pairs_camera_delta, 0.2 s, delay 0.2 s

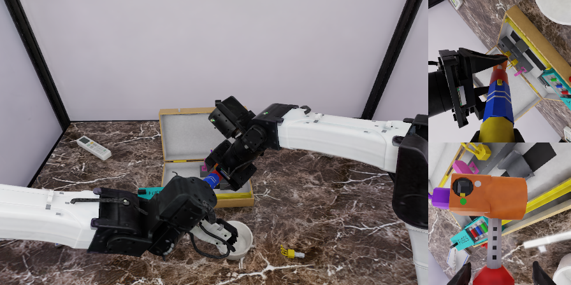R 13 86 723, -36 49 79, 71 69 -10, 56. L -28 101 609, 30 -22 93, -60 72 36, 29. Camera 663, -1 -76 -65

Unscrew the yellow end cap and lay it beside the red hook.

R: position x=-2 y=-5 z=-6 rotation rx=+0.1 ry=-1.1 rz=+3.9 grip=-38 | L: grip=-11
